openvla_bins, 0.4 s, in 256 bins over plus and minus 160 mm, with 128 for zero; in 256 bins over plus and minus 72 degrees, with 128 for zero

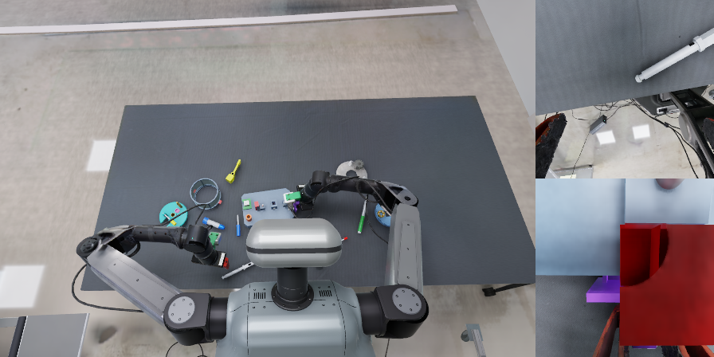R 131 107 1226, -23 41 88, -14 -91 39, 14. L -193 308 1028, 8 56 82, 98 11 -17, 92. Camera 1189, -2 -40 -92

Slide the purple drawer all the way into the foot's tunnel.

125 129 128 128 128 128 0 128 128 128 128 128 128 255
